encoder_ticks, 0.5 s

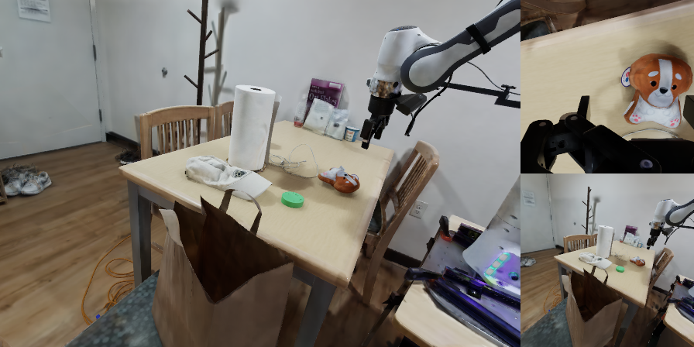R joints -5 -16 2 -150 -19 135 11, 422 -65 185, 3 -25 -97, 0 97 -25, 88. Camera 131 839 395, 58 -71 -40, -72 -68 16
1989,1870,2075,346,1837,3581,2169,88

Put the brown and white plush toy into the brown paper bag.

1996,2055,2099,454,1829,3620,2270,88
